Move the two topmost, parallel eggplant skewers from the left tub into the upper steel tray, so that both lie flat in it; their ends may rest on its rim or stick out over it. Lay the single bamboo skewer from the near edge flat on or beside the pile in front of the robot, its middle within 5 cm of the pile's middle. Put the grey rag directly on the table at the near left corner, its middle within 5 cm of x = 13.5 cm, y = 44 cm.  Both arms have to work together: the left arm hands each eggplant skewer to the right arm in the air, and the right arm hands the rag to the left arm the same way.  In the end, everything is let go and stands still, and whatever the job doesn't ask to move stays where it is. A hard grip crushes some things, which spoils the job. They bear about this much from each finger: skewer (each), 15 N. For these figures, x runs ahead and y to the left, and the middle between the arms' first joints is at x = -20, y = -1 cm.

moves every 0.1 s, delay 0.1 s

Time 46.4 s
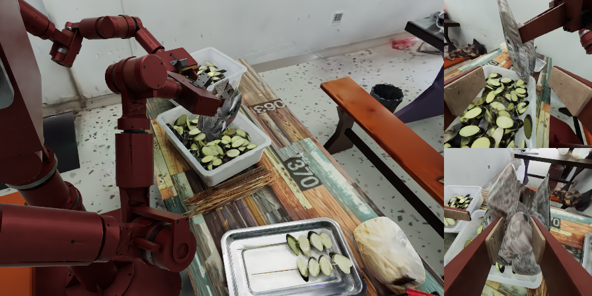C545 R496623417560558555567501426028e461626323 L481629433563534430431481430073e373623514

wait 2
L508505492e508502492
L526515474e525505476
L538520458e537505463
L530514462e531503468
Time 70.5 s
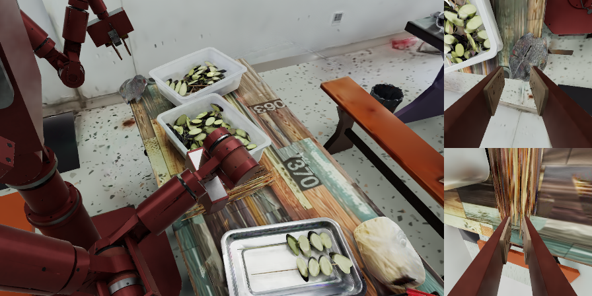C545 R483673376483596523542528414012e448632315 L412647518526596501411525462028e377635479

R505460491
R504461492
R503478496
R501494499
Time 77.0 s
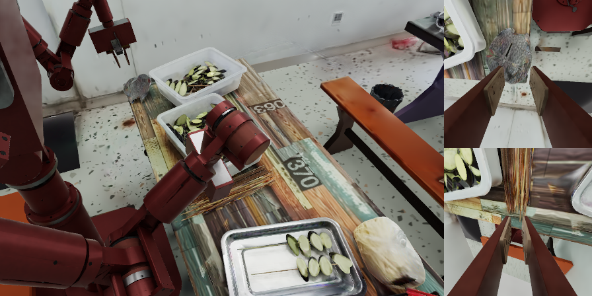C545 R485657373483596523542528414012e455629317 L409655516512599500408511462028e367637485

done
